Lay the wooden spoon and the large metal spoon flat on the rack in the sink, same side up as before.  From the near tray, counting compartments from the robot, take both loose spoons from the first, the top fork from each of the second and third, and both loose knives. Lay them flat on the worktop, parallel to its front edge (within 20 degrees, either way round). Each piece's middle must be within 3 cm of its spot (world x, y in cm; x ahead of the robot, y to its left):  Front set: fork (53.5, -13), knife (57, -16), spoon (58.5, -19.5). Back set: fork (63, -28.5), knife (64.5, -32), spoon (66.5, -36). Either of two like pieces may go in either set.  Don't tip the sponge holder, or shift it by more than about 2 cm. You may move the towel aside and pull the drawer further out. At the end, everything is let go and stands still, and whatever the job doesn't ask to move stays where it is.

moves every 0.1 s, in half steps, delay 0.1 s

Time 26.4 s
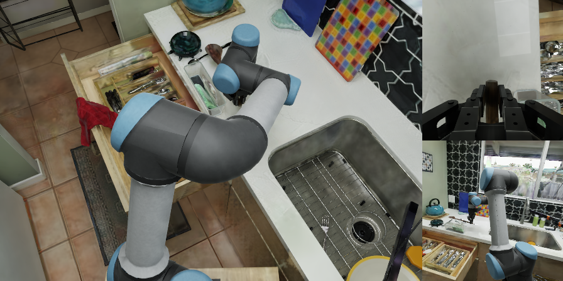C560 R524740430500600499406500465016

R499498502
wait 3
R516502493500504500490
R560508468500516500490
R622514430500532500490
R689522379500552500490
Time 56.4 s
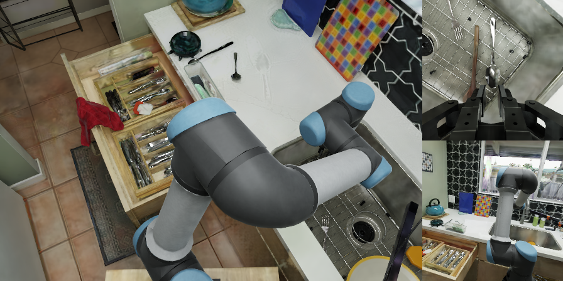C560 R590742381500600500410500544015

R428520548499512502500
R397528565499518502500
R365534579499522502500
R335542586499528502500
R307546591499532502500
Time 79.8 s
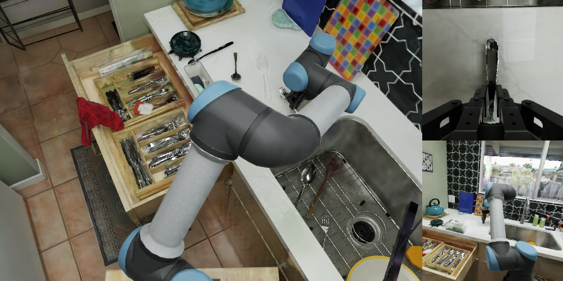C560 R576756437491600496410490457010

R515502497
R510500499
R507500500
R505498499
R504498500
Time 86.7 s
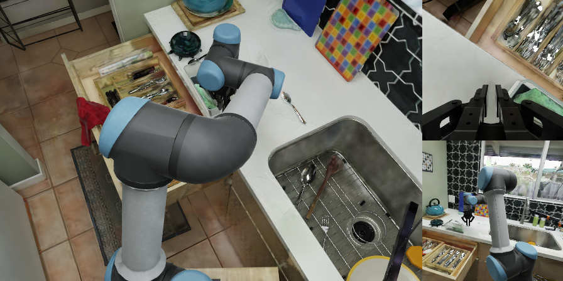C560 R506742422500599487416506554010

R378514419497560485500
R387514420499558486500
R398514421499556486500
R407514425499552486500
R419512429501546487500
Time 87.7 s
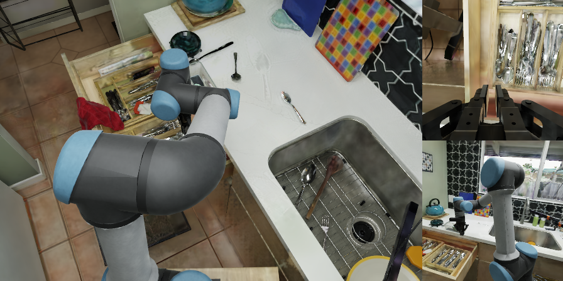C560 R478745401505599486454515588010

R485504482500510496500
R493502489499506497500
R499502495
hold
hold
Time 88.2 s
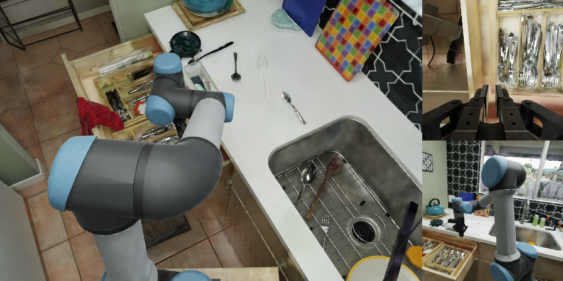C560 R476745399506599486459515590010

hold
R501524503
R496582514493500496500
R490662524487500495500
R484744523482500492500
R486714520483500493500
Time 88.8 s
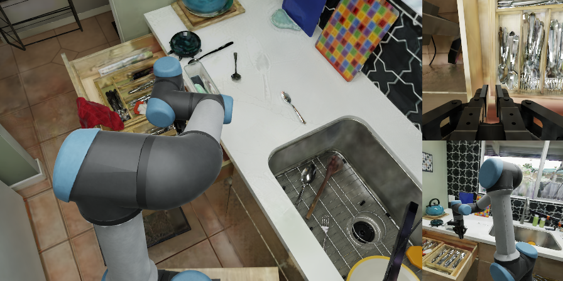C560 R475754400508598483459518589010

R483746506482500492500
R480744491482500492500
R482716483483500493500
R487660483489500496500
R493602489492500498500
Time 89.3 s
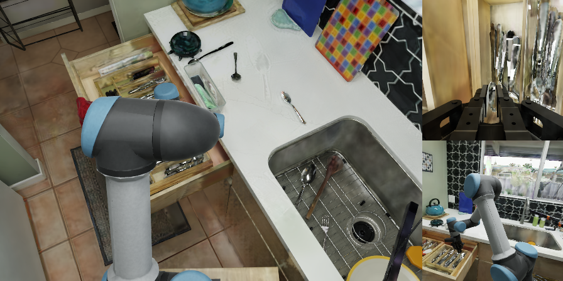C560 R473792401512596473461529587010

R497556494
R498530499
R499516502
R499510502
R499506502
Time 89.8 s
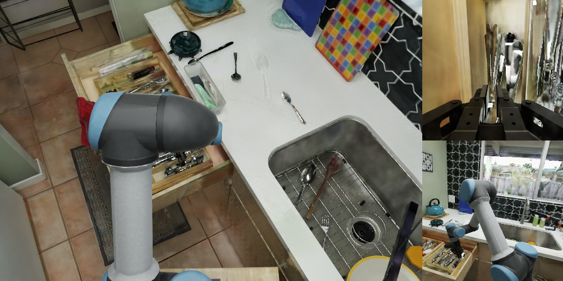C560 R472798400513595471461531586010

hold
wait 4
R499502497
R500508496498500499500
R500512493
R501516491497500498500
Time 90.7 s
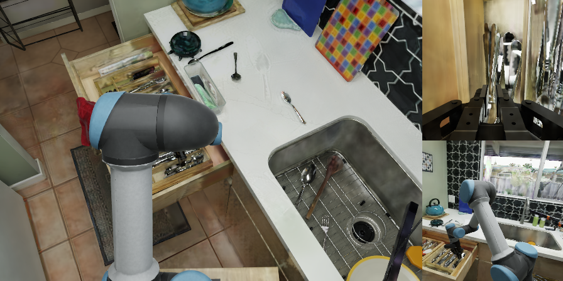C560 R472799400513595471461531586010

R501516491
R502514492497502498500
R501512494
R503512495
R503512495
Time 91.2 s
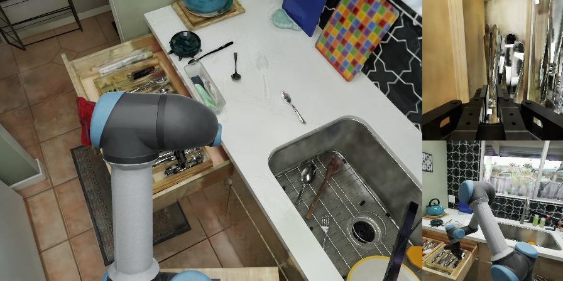C560 R472801399513595470461533586010

R503512495
R503510495
R503510495
R503508495
R503508495
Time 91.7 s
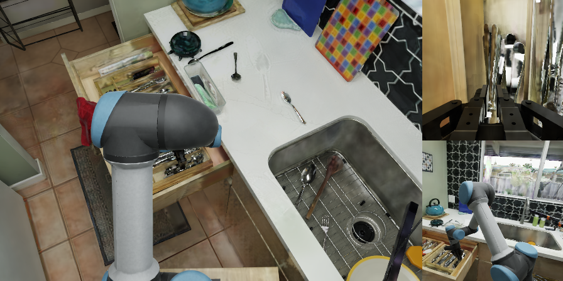C560 R472803399513594470461533586010

R503510495
R503510495
R504510493
R504510493
R504510493
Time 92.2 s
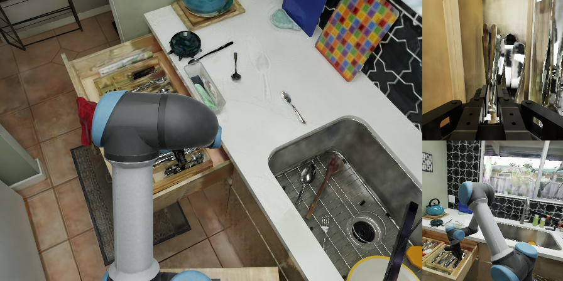C560 R472804398513594470461533586010

R504510493
R506508494
R506508494
R506506494
R505506496
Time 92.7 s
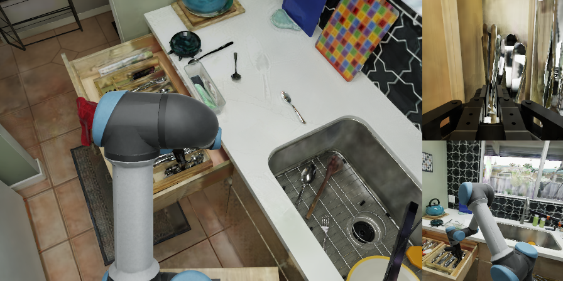C560 R472805398513594470461533586010

R505504496
R505504496
R505502496
R502502497
hold
hold
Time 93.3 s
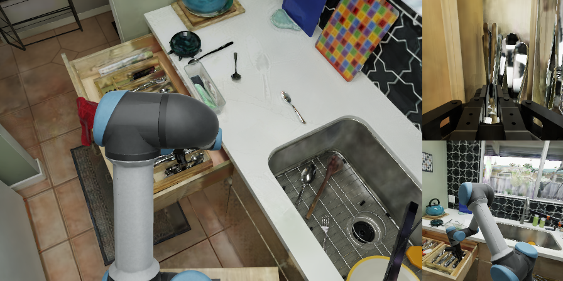C560 R473805398513594470462533586010

hold
R499500497498500499490
R499500497498500499490
R499500497498500499490
hold
R498500499500500500495
R498500499500500500495
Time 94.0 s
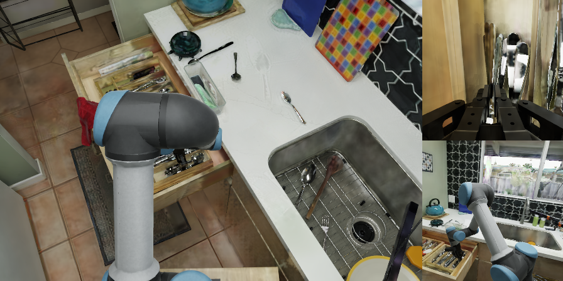C560 R473805397514594469462534586005

R498500499500500500495
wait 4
R497494501
R498488503
R495476509
R493462512
R494440515
R494422515
R496394511
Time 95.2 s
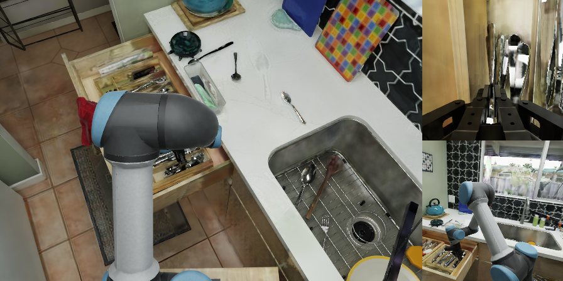C560 R473801398514594468462534586005

R499374509
R511358493
R524350475503500502495
R541352450505500503495
R557356431508500502495
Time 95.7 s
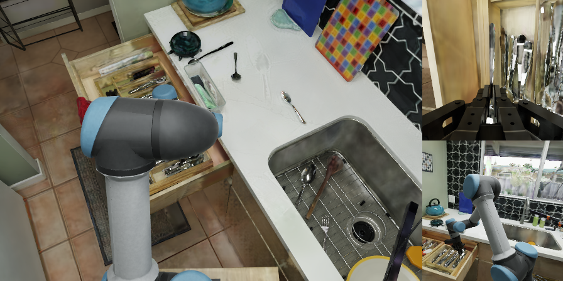C560 R474782396513594469462534586005

R568360417510498503495
R575364407510498503495
R577370404510500503495
R578372402508500502495
R568388412508500502495
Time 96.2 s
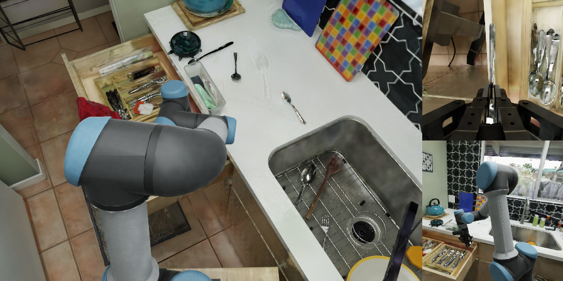C560 R484764385512595472461530587005

R558404425506500501495
R540432447
R526456467
R515474483
R507484492
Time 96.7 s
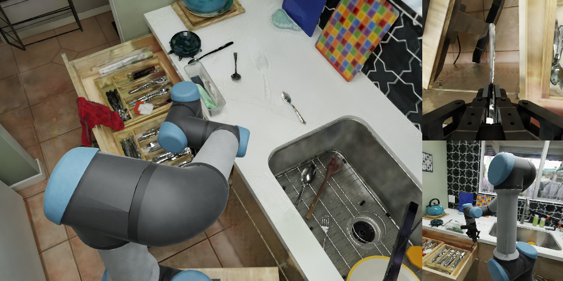C560 R492752374511596475461528588005

R504490498
R503492499
R502496501
hold
hold
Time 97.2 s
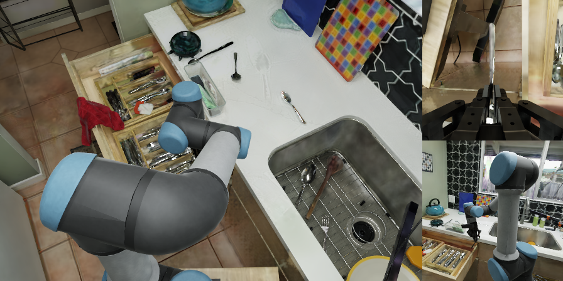C560 R492750373511596475461527588005

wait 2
R498502503499498502495
R502502508501494503495
R507504516501488503495
R514504524501480505495
R521504536503472506495
R527506544505464508495
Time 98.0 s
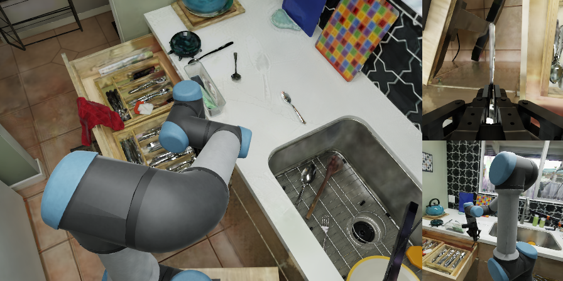C560 R493750375511596476455526585005

R536506554506456510495
R541508561506450510495
R548508568507442511495
R554510574508436510495
R558510578508432510495
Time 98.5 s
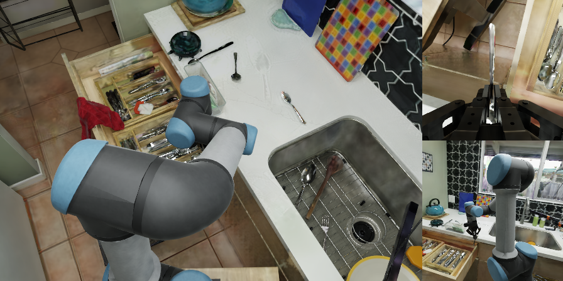C560 R499751384512598482434521572005

R563510581509428508495
R569510585508424507495
R573510585507422504495
R575510586507420504495
R577512582506418501495
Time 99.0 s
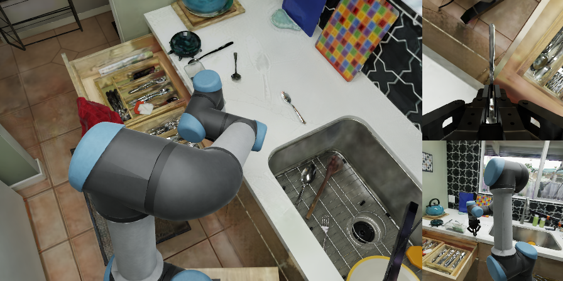C560 R509753396514599491410516541005

R578512581505418499495
R579512579505420499495
R579510574505422496495
R578510572503424495495
R575510565504428493495
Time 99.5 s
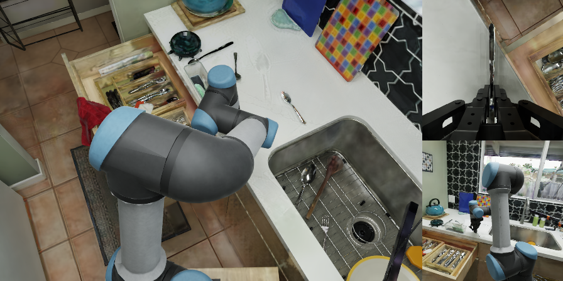C560 R521754408517599500401517501005

R571510560502432492495
R568508554502438492495
R562508548502444492495
R555508541501450491495
R547506535501458494495
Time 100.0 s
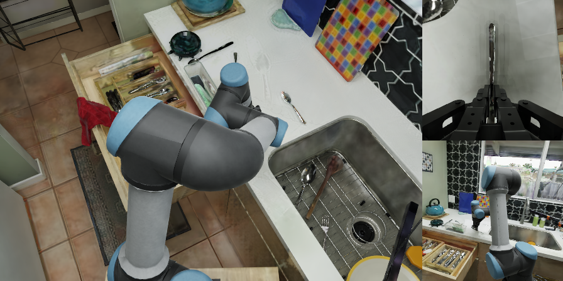C560 R531755415519598507406521472005

R537506529501466494495
R527504521500476496495
R517504515499486497495
R509502508501492498495
R504502505
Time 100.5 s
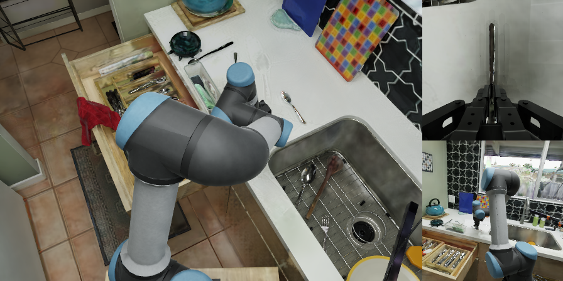C560 R536756419521597510413523456005

R502502504
hold
hold
hold
R500514500
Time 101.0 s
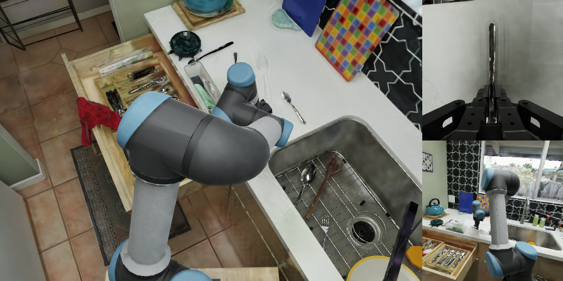C560 R536756420521597511414524456005

R500524500
R500524500
R498520499
R499512497
R499506497
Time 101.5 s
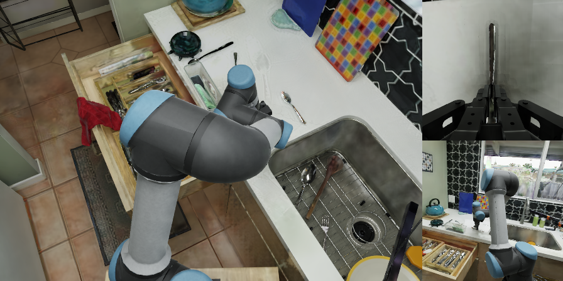C560 R537759420521597511414524456005

R499504497
R498502499499500502520
R498500499499500502520
R498500499499500502520
R498498499500500500520
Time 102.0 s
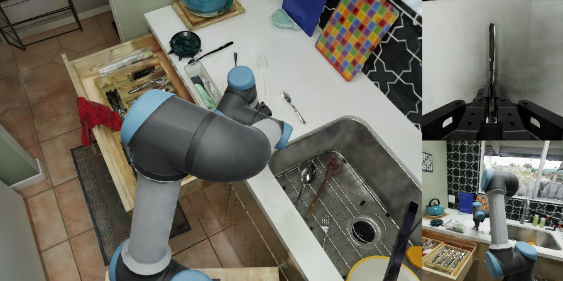C560 R536759419521597511413523456011

R500498500500500500514
hold
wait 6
R502484501
R502470501
R502436501
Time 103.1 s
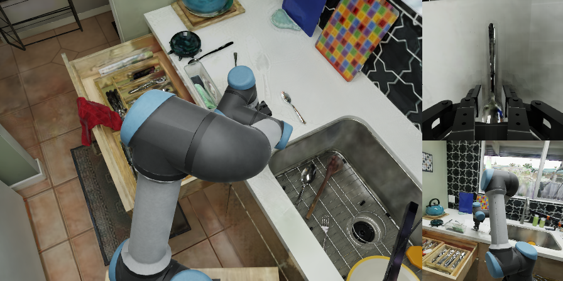C560 R536759419521597511413523456025

R500408500
R500382500500500500493
R500366500500500500493
R500392500500500500493
R500424500
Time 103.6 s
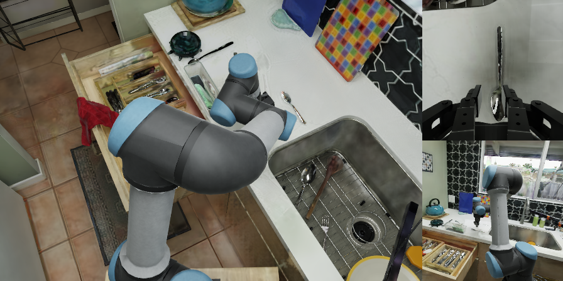C560 R536743420521597511413523456020

R500456500
R500478500
R500490500
hold
hold
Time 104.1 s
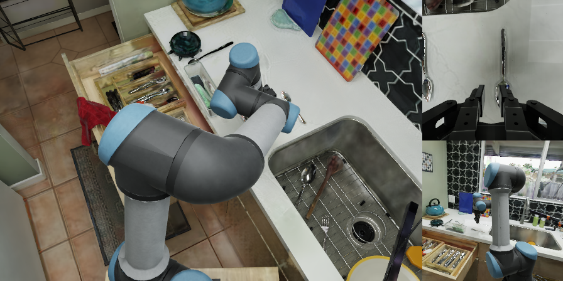C560 R536738420521597511413523456018

hold
R500504500
R500504500
hold
R500504500
R498504499
R499504497
R499504497
R499504497
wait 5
R499500502
R494500503500504500500
R485502503502510501500
R474502505502516504500
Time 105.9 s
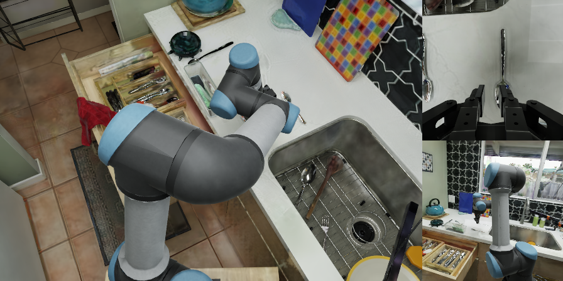C560 R536738419521597511413523456018

R463504508503522506500
R451506508503530506500
R438506510504536509500
R428508511506542510500
R419508511505548512500
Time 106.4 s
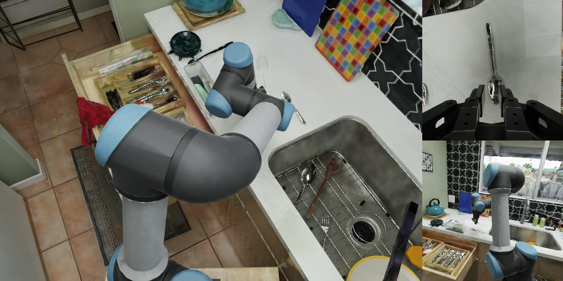C560 R530739420519598509407521470018

R411508510506552513500
R403510510505556515500
R397510509504560514500
R392510506504564514500
R389510504504568514500
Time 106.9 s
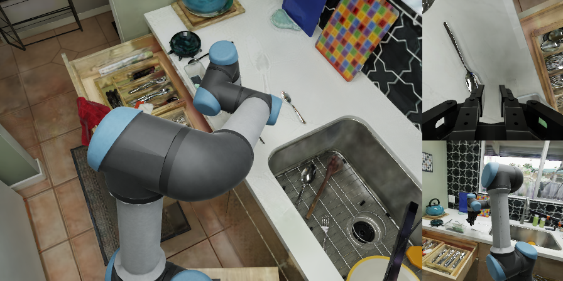C560 R516741421514599507401515498018

R385510502502570513500
R383510498502572513500
R381510497500572512500
R383510494498572511500
R382508491498572511500
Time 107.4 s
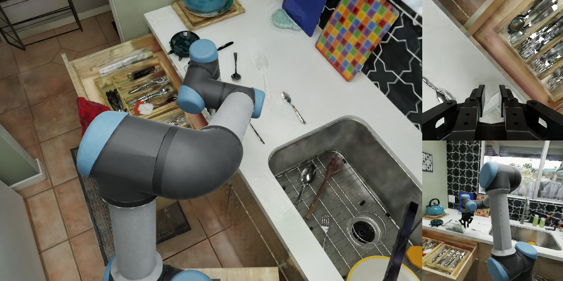C560 R501743421510599504405509531018

R386508489498570508500
R388508485498570508500
R392508483496568507500
R396506483495564504500
R403506483495562504500
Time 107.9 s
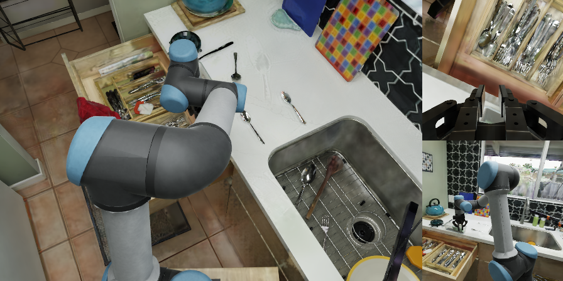C560 R483744419506600498425506566018

R409504481496556502500
R418504482496552502500
R425504481496548502500
R435502485495542501500
R445502486496534500500
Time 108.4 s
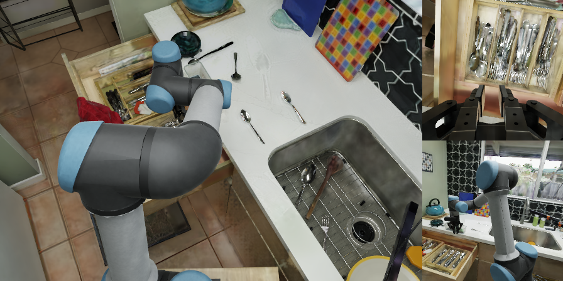C560 R472745416504600495444507583018

R455500490497528501500
R467500492498520499500
R477500496500512500500
R485498498500506500500
R491498499
